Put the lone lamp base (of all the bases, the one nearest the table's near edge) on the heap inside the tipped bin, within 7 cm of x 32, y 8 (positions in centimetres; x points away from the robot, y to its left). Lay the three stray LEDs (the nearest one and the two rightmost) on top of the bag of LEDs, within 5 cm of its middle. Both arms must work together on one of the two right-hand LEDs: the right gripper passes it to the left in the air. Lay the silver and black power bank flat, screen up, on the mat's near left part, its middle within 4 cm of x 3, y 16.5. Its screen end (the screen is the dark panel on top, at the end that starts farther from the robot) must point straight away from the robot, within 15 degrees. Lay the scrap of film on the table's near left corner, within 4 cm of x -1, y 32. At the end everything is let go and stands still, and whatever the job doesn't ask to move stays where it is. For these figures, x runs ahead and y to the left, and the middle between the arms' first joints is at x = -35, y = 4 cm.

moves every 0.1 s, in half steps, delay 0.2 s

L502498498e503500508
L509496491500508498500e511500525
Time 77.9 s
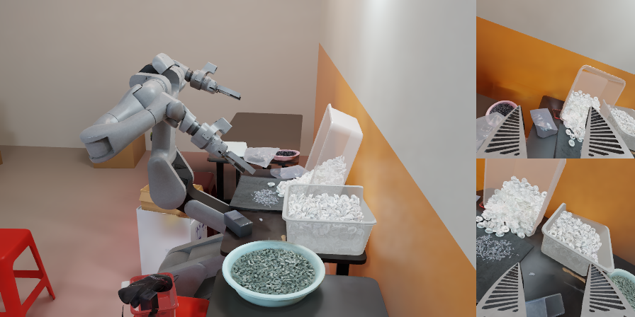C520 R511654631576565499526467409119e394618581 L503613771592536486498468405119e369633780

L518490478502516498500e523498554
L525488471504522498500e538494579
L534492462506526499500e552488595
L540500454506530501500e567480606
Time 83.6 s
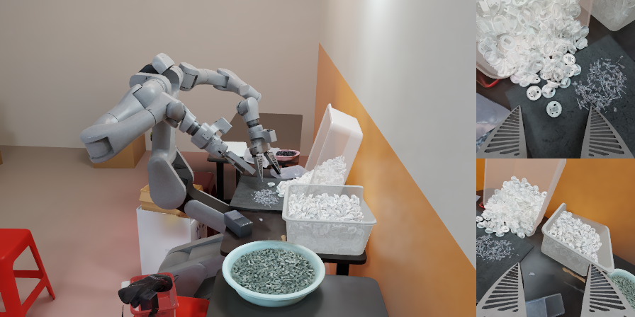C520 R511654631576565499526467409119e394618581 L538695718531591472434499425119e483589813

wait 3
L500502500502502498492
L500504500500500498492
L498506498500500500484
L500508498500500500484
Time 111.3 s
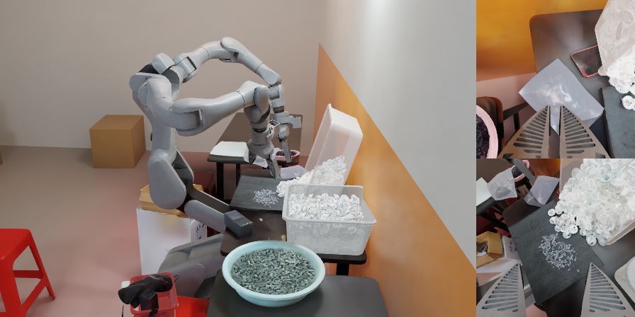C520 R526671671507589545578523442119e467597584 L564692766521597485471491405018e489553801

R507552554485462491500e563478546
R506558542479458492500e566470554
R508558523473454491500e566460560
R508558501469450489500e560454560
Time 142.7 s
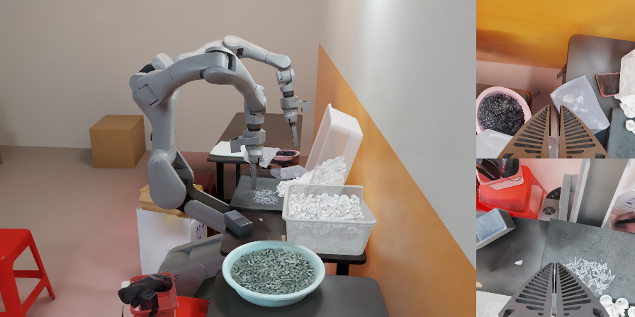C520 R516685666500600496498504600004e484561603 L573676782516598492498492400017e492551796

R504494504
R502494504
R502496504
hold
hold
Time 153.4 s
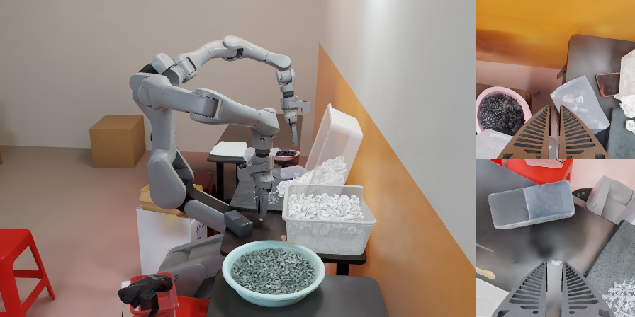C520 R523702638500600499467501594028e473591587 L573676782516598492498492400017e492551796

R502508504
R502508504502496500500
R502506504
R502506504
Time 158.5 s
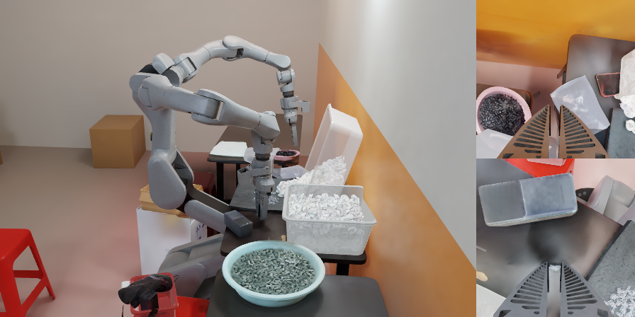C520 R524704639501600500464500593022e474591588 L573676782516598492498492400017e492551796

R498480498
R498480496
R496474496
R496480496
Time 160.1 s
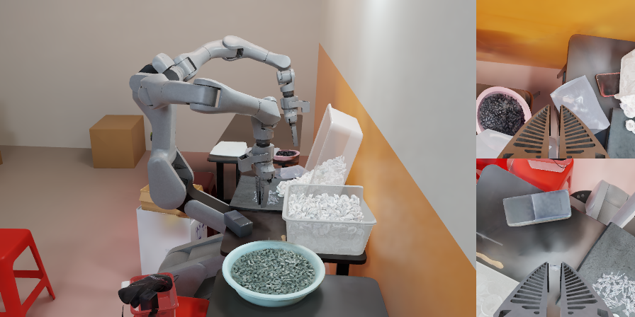C520 R524691639500600500464500593022e473583587 L573676782516598492498492400017e492551796

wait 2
R503500506e502500502
R511502527504504500500e511500509
R522502558508508497500e520502516
R533504591512510495500e529504525
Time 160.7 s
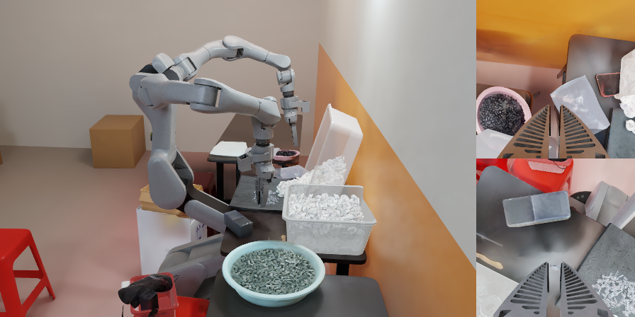C520 R524691642500600501465499594022e475583589 L573676782516598492498492400017e492551796

R540504617515512492500e538506536
R542504639518516494500e543508544
R540504659520520496500e550512555
R537504671520522496500e551516563
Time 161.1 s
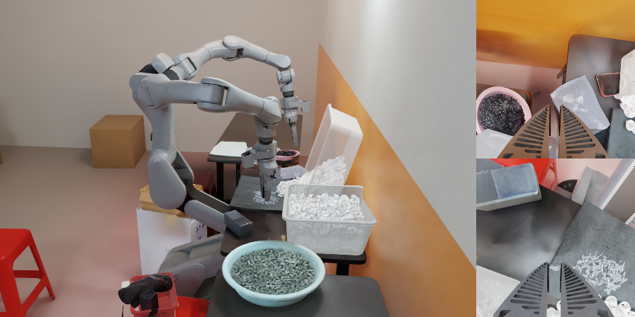C520 R530692662504599510473491596022e481584595 L573676782516598492498492400017e492551796

R530504678520524498500e549518571
R520504681520526500500e548522578
R510504680520528502500e542526582
R497506675519530506500e537528587
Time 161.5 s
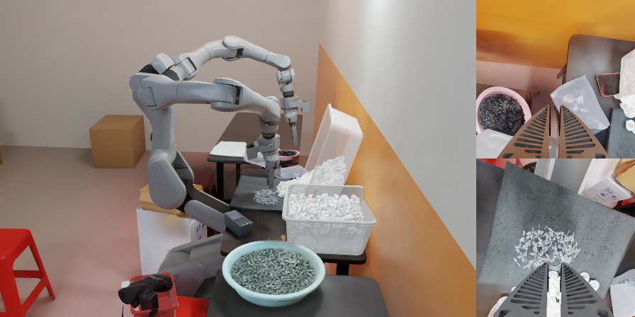C520 R536692697507597523491477597022e490587608 L573676782516598492498492400017e492551796

R487508668515530509500e531530591
R474508657513530509500e525530592
R462510640511530511500e517530589
R456512623507528513500e510530583
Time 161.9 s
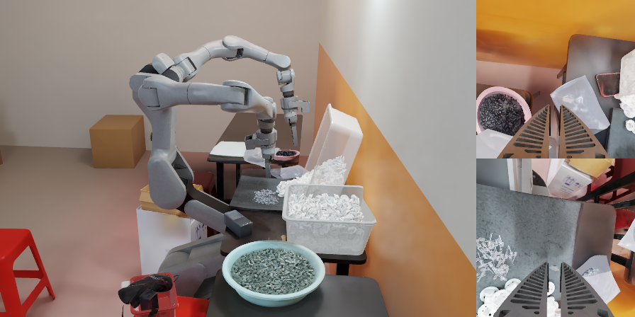C520 R533694730508594532514467593022e497592625 L573676782516598492498492400017e492551796

R450512607505526512500e506528580
R447512590503522512500e501526570
R449510573501518512500e498522560
R455508557501516510500e495518551
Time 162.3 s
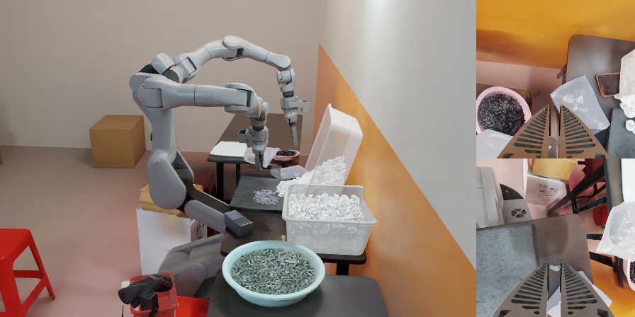C520 R522697753505594534536467587022e498597641 L573676782516598492498492400017e492551796

R466506542501512506500e496512537
R480502526500508504500e496508522
R494496517e499504510
R501496508
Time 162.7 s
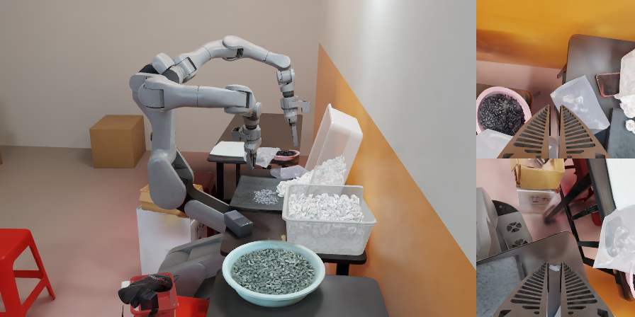C520 R516698759503594533543469585022e498600648 L573676782516598492498492400017e492551796

R503496506
R503496506
R503496506
R501496506
R500498504
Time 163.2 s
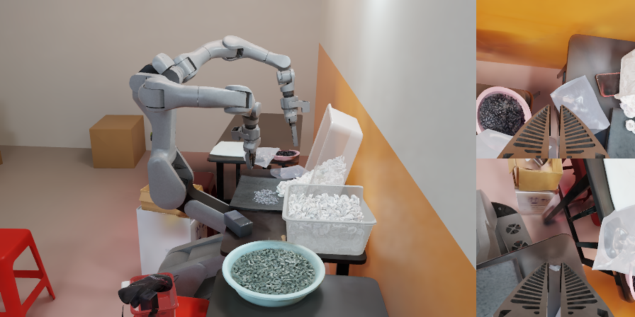C520 R516698759503594533543469585022e498600649 L573676782516598492498492400017e492551796

R500498502
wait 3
R500510500
R500522500
R502528500
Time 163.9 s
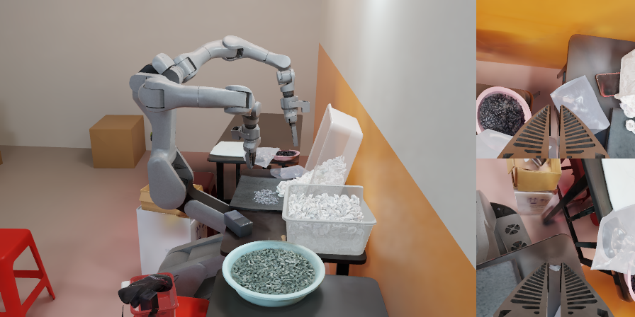C520 R516699760503594534544468584022e498601649 L573676782516598492498492400017e492551796

R500530496
R498522498
R500516498
R500512498500498498515
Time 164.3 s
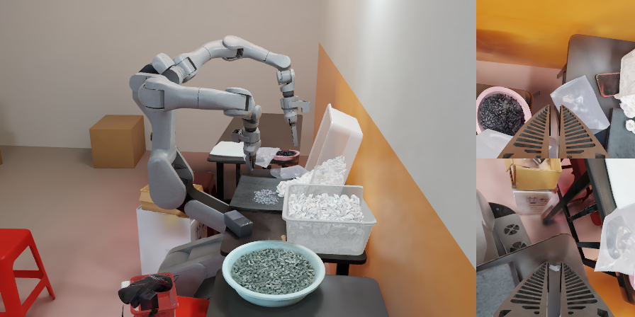C520 R516703760503594534545468584022e497603650 L573676782516598492498492400017e492551796

R500510496500498498514
R500508496500498498510
R504506496
R504494496498500500540
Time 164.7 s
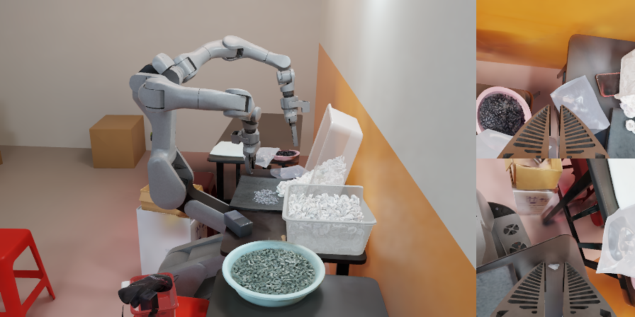C520 R516703760503594534544468584035e497603650 L573676782516598492498492400017e492551796

R502482496498500500540
R502482498500500500531
R504480498500500498514
R504474496500500498507
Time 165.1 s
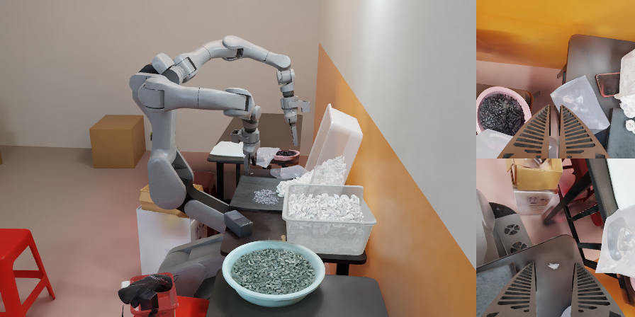C520 R515702760503594534544468584077e497602649 L573676782516598492498492400017e492551796

R504480498
R506480495
R504474496
R504480498
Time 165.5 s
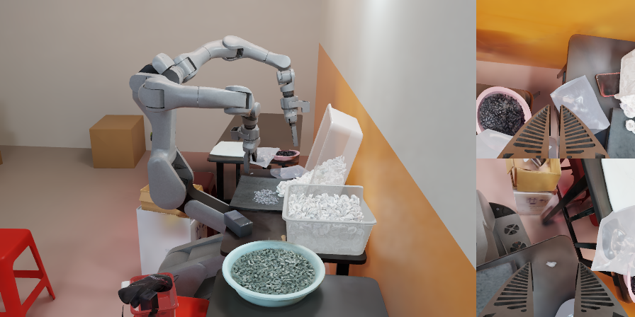C520 R516698760503594534544468584083e498600649 L573676782516598492498492400017e492551796

R504480498
R502474498
R504480498
R504480496
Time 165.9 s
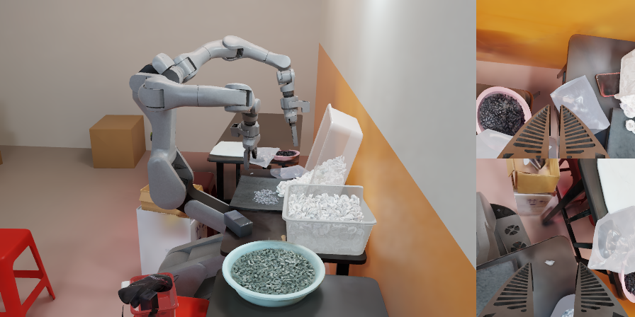C520 R515693760503594534544468584083e498598648 L573676782516598492498492400017e492551796

R504474496
R504480498
R504482498
R504476498
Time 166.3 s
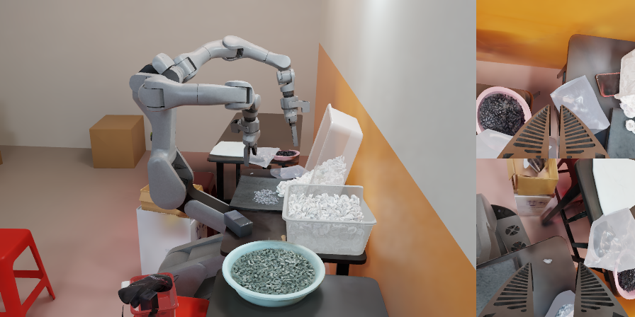C520 R516688760503594534543468584083e499595648 L573676782516598492498492400017e492551796

R504482498
R504494496
R502498496
R502498498
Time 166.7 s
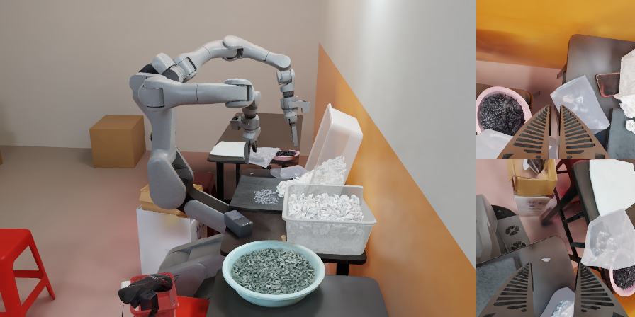C520 R516686760504594534543468584083e499594648 L573676782516598492498492400017e492551796

R502500498
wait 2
R507504485496500500500e502494496
R517516448489502495500e504476480
R531532390483506490500e506452455
R546538335477512486500e503428433
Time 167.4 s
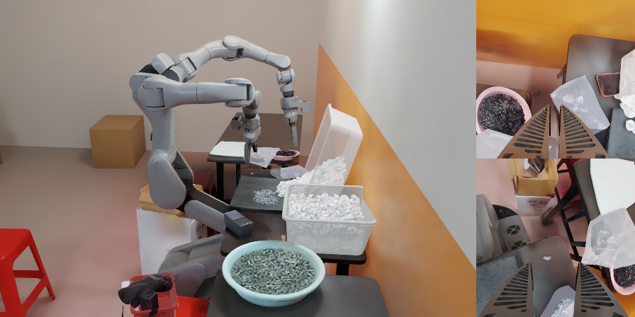C520 R517688752506595529544471585083e499588643 L573676782516598492498492400017e492551796

R557532285470520485500e494406420
R557518243466526483500e481390411
R546498212464532483500e464382401
R520476199466536485500e445380397
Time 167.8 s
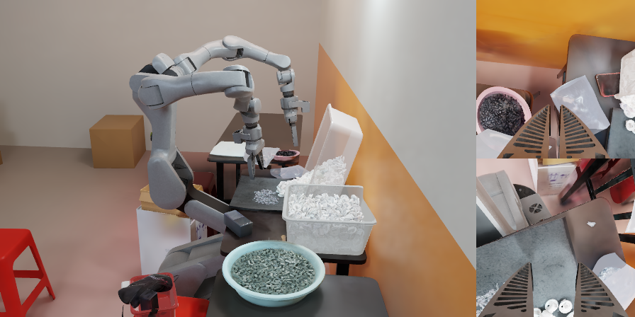C520 R525696713515598509552484584083e497575631 L573676782516598492498492400017e492551796

R489460208471540487500e428384399
R455448233477542490500e414394404
R429446274483538492500e407410413
R416450323487534493500e408430427
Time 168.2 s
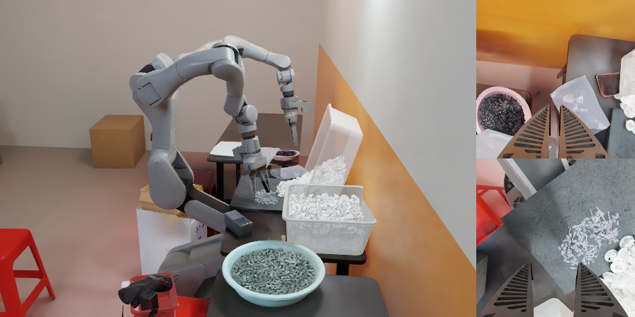C520 R520692652520596481573498568083e485554612 L573676782516598492498492400017e492551796

R415458372491530495500e418450442
R429470415496522496500e433466456
R457482454500512498500e455480472
R486492483e479492488
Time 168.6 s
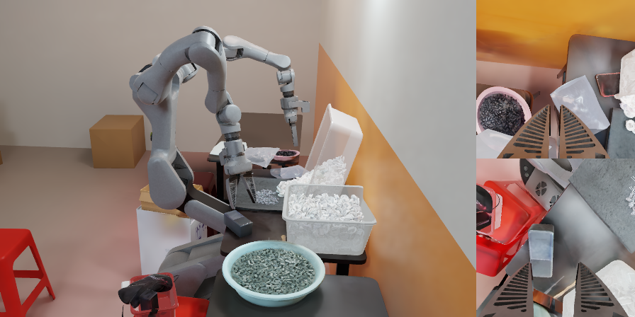C520 R502684623517594470586501551083e471543600 L573676782516598492498492400017e492551796

hold
hold
hold
hold
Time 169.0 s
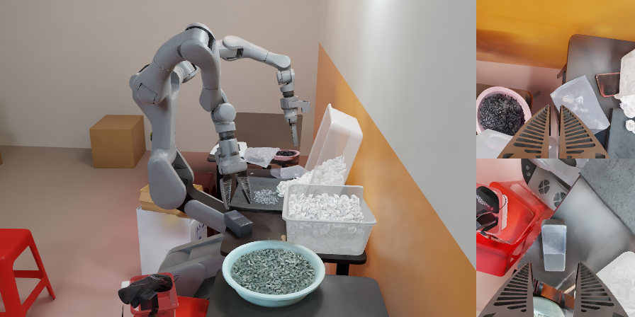C520 R501683620517594470587500549083e467541597 L573676782516598492498492400017e492551796

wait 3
R500512500
R500524500
R498530498
R500530498
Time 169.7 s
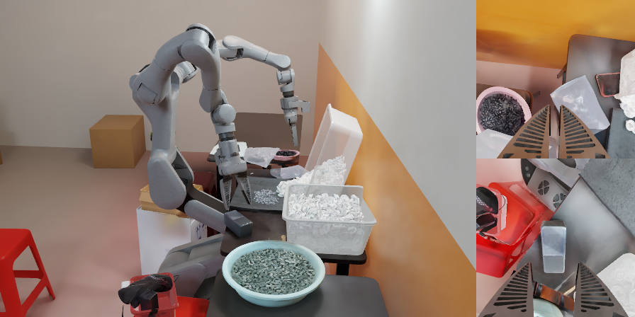C520 R500685621517594471587500549083e468542597 L573676782516598492498492400017e492551796

R500528500
R502528500
R502528500
R502528500
